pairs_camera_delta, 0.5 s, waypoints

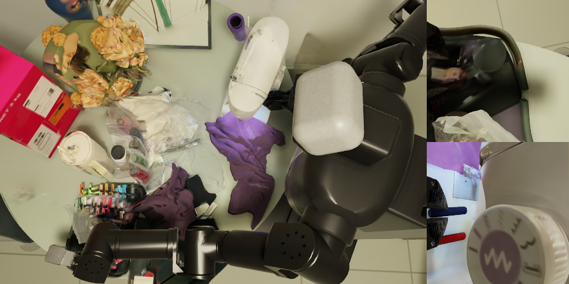R 183 -150 1239, -76 -5 64, 29 -92 27, 9. L -398 387 1150, -30 19 94, 28 -92 27, 35. Camera 1258, 0 -28 -96

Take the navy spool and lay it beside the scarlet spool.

R: position x=-1 y=+1 z=+5 rotation rx=+0.4 ry=+0.2 rz=+0.4 grip=-9 | L: position x=-1 y=+1 z=+9 rotation rx=+0.0 ry=+0.1 rz=+0.0 grip=+1
